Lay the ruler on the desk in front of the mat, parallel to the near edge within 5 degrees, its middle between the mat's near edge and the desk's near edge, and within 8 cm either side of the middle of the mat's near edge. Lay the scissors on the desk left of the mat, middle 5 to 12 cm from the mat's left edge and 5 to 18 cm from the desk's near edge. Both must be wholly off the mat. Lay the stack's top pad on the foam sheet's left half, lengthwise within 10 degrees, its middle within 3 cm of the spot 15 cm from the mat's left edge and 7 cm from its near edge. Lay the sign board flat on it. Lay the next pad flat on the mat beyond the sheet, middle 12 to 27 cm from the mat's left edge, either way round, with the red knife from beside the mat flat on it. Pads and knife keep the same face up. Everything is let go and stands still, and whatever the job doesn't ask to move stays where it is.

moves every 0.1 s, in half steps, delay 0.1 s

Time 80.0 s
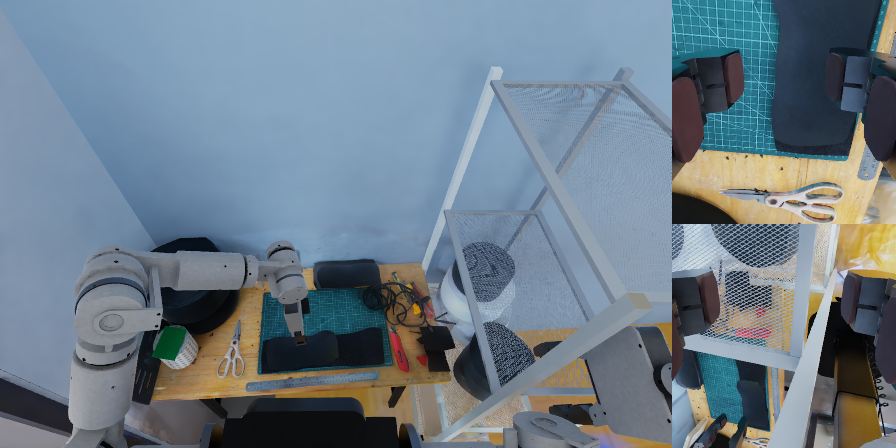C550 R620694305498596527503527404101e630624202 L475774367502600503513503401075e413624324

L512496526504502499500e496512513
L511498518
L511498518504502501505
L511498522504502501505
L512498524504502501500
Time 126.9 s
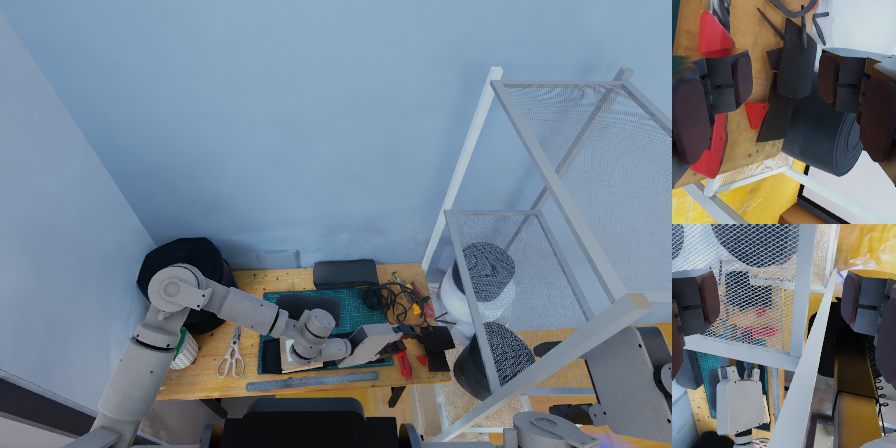C550 R620694305498596527503527404101e630624202 L565782362573561532555421526063e420669345

L499474504
L500488502
hold
hold
hold
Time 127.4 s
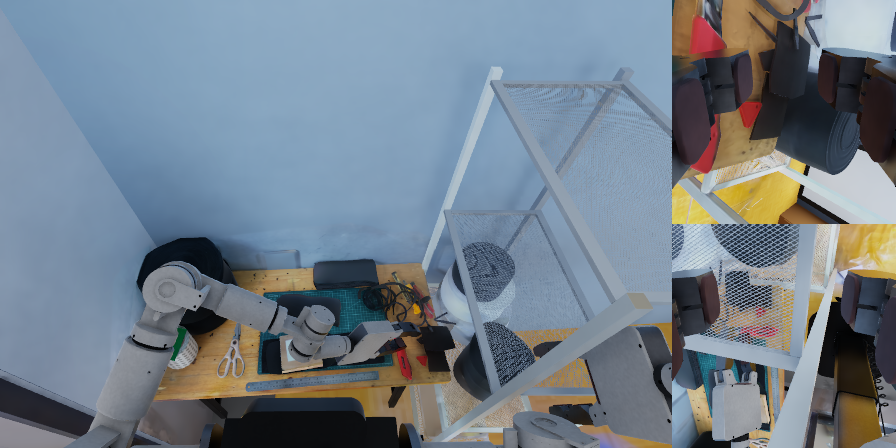C550 R620694305498596527503527404101e630624202 L565779362572561532555421526063e420664344

L498500489500502500500
L494502477500506500500
L492504472500508500500
L492504474500508498500
L492504474500508498500
L490504474498506500500
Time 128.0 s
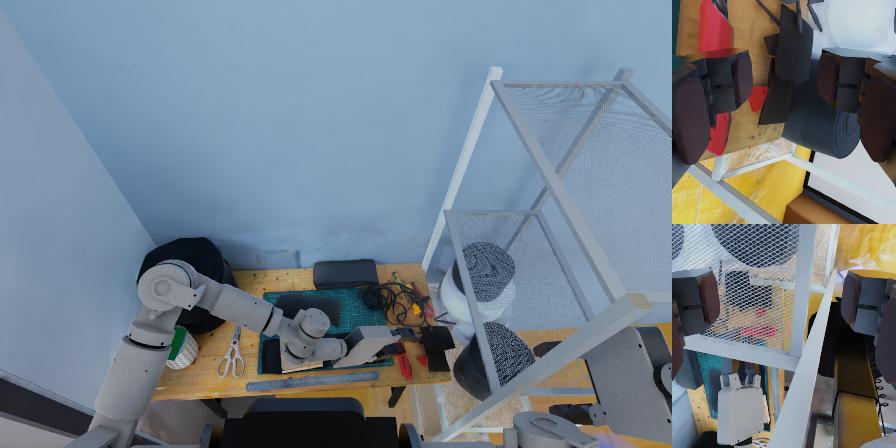C550 R620694305498596527503527404101e630624202 L563779357575560528556420521063e418663344

L494504477498506500500
L493502479500506500500
L492502476500508500500
L492502474500508500500
L492504474500508500500
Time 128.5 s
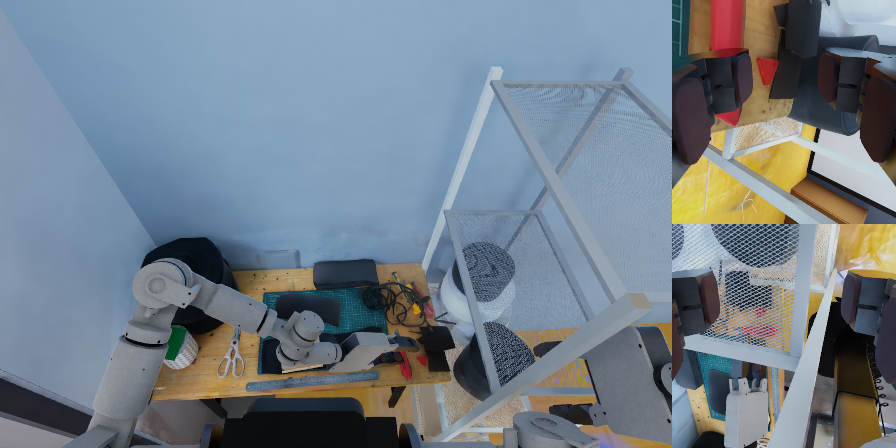C550 R620694305498596527503527404101e630624202 L562780349577560522557420519063e415663345

L492504472500508500500
L492504474500508500500
L493502479500506500500
L493502479500506498500
L492504474500508498500
